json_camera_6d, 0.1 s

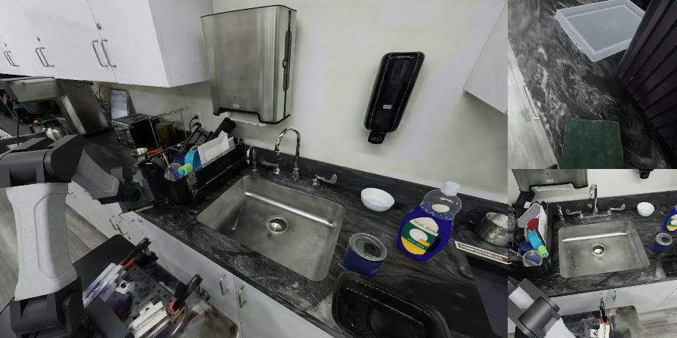R -481 157 836, -26 16 95, 87 -39 30, 74. Camera 721, -3 -85 -52
{"arm": {"position": [-0.481, 0.157, 0.836], "rotation": [-0.422, -0.906, 0.040, 0.870, -0.391, 0.301], "gripper": 0.074}}

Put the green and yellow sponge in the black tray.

{"arm": {"position": [-0.480, 0.165, 0.837], "rotation": [-0.417, -0.907, 0.056, 0.874, -0.384, 0.299], "gripper": 0.074}}
